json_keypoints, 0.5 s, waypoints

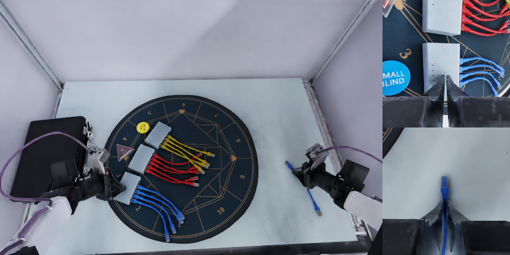R 323 -356 19, 70 42 -58, 52 -86 0, 6. L 257 267 45, 49 -58 -66, -28 -81 51, 0. Camera 63 48 837, 47 -2 -88, 0 -100 2
{"right": {"points": [238.8, -406.6, 88.3, 316.0, -344.9, 19.0, 329.2, -366.8, 18.9]}, "left": {"points": [198.5, 336.2, 123.6, 254.3, 258.8, 50.1, 259.8, 275.1, 39.9]}}

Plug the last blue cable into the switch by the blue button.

{"right": {"points": [237.0, -393.2, 257.3, 314.0, -332.0, 187.7, 324.6, -348.9, 187.5]}, "left": {"points": [187.6, 335.0, 116.7, 237.0, 261.8, 34.8, 241.2, 278.6, 24.8]}}
